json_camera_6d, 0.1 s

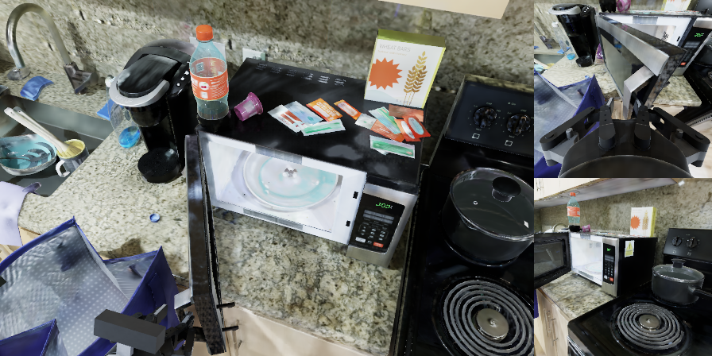R -159 238 683, 23 -19 95, 96 20 -19, 40. Camera 859, 0 -68 -74
{"arm": {"position": [-0.159, 0.238, 0.683], "rotation": [0.152, -0.962, -0.227, 0.961, 0.198, -0.194], "gripper": 0.040}}

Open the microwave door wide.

{"arm": {"position": [-0.174, 0.236, 0.680], "rotation": [0.173, -0.955, -0.240, 0.948, 0.228, -0.222], "gripper": 0.040}}
